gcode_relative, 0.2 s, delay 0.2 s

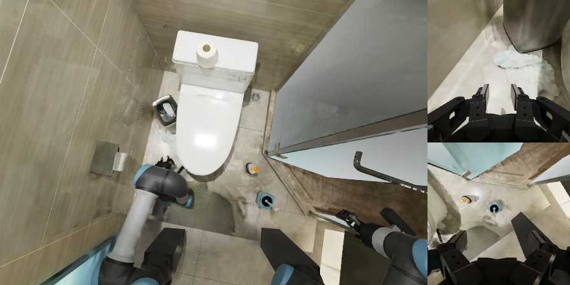R 335 -361 900, 0 0 -100, -69 -72 0, 85. L 533 478 151, 64 25 -72, 32 -95 -5, 32. Camera 496 121 1642, 12 1 -99, 8 -100 0

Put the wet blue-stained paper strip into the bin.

T2 G91 G1 X38.0 Y15.3 Z-30.5 A-1.1 B0.6 C0.9 S31.8
